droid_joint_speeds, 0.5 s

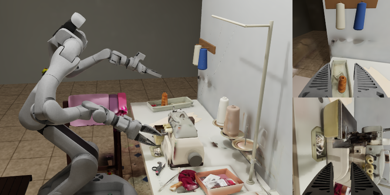R joints -89 -57 -28 -142 -57 -53 10, 418 -219 109, 87 4 -50, 50 1 87, 56. L joints 83 31 -38 -141 -60 51 24, 513 462 272, 88 19 -43, 21 -98 1, 73. Camera 214 -1732 904, 9 93 -34, 100 -10 0

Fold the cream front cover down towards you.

[0.21, 0.07, -0.05, 0.15, 0.04, 0.07, 0.07, 0.53, 0.00, 0.00, 0.00, 0.00, 0.00, 0.00, 0.00, 0.38]
